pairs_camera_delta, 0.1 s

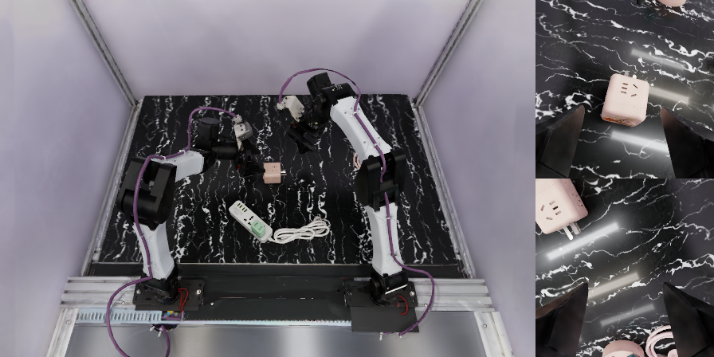R 122 -123 1015, -43 30 85, 38 -80 47, 77. L -27 -62 1020, 95 0 31, 20 74 -65, 82. Camera 955, -2 -50 -87

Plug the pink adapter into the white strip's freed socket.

R: position x=+4 y=-5 z=-6 rotation rx=+2.1 ry=+1.2 rz=+1.7 grip=-1 | L: position x=+28 y=+6 z=+2 rotation rx=+10.9 ry=+9.1 rz=+7.9 grip=+1
